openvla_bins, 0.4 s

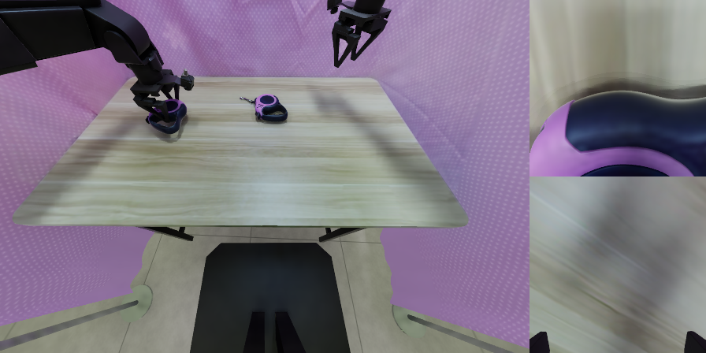R 224 -323 405, -1 50 87, 81 -50 30, 67. L -288 -202 453, -3 50 87, -6 87 -50, 76. Base. Camera 327, 0 -50 -87

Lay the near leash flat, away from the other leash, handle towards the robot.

128 128 128 128 128 128 172 128 137 135 127 128 127 91 128 128 128
